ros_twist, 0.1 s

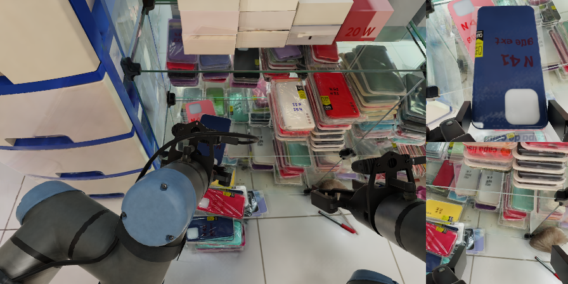R 342 -290 396, 57 6 -82, 12 -99 1, 88. L 397 1 398, 55 -13 -83, -23 -97 0, 80. Camera 162 -19 916, 50 -1 -87, -1 -100 0

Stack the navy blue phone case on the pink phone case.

right_twist: {linear: {x: 0.000, y: 0.000, z: 0.000}, angular: {x: 0.00, y: 0.00, z: 0.00}}
right_gripper: {position: 0.088}
left_twist: {linear: {x: 0.069, y: -0.025, z: -0.004}, angular: {x: -0.02, y: 0.00, z: 0.23}}
left_gripper: {position: 0.069}
